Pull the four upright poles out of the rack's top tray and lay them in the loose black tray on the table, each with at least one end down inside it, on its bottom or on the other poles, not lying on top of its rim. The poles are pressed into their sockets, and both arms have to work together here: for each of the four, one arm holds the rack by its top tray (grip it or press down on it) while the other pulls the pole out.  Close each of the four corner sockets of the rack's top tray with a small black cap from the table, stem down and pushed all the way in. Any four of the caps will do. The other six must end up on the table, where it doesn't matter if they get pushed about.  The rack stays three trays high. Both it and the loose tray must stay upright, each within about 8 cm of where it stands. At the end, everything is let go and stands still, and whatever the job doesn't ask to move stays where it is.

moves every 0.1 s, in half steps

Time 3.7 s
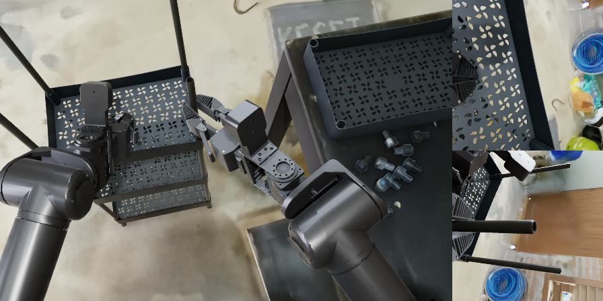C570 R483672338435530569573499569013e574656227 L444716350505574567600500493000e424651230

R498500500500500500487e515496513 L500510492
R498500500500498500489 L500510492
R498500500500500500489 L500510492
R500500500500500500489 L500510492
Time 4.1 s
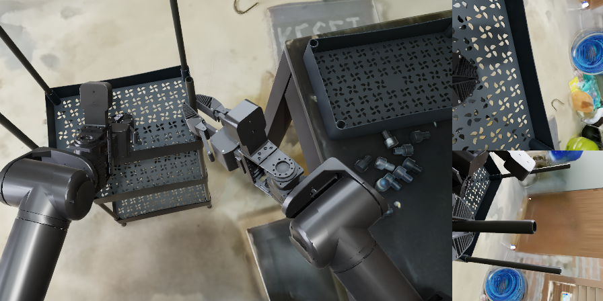C570 R483672338435531569572499569012e575656228 L444716350505574568600500493000e424651230

L500510492
L500510492
L500510492
L500510492
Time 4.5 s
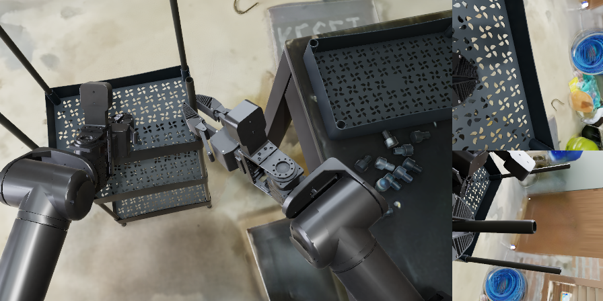C570 R483672338435530569572499569012e575656229 L444716350505574568600500493000e424651230

L500510492
L500510492
L500510492
L500510492
R500486500 L500510492
R500472500 L500510492
R500448502 L500510492
R502432502e511494525 L500510492
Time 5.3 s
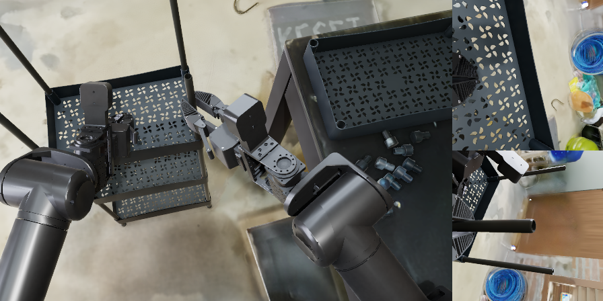C570 R483668337434532569572499569012e575655229 L444716350505573568600500493000e424651230

R506412506504496496490e520488543 L500510492
R510402507509492488490 L500510492
R533382520517480473490 L500510492e488496501
R553374525520470459490 L500510492e488494501
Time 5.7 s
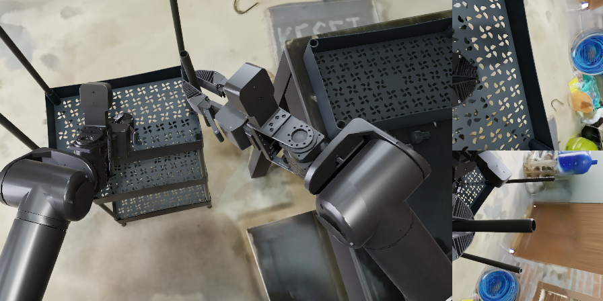C570 R487649338432538563563486577012e584648244 L444716350505573568600500493000e423651230

R588378545521470449490 L500510494
R600396545517468443490 L500510494
R622426549511472439490 L500504496
R630448549505476436490 L498500500
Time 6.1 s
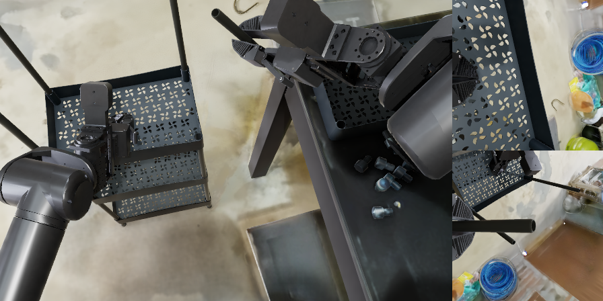C570 R508632346439561551532460586012e603621267 L444716350505574567600500493000e422651230

R638476549499480436490
R640492548495484438490
R640514544491490439490
R636526541489492439490
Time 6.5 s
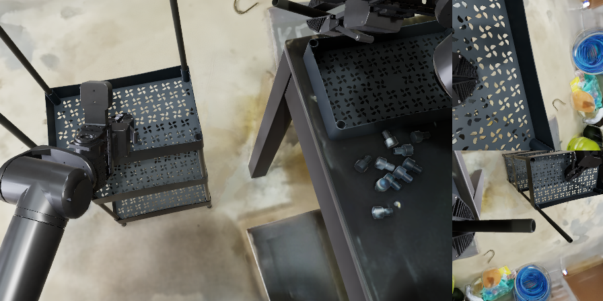C570 R533631353462582542505456590012e613597272 L444716350505574567600500493000e422650231

R630546537485494441490
R628556535485496445490e491482512
R619574528485500449490e485502513
R607588524485502451490 Le490494503
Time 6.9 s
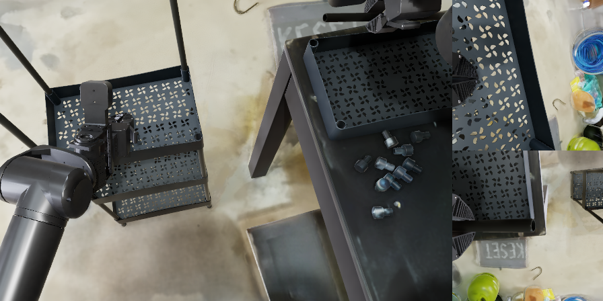C570 R559642360497594533486467593013e612591274 L444716350505574567600500493000e422650231

R577596516486502461490 Le488494503
R553594511488502471490
R524572503493500484490
R506552498496500494490
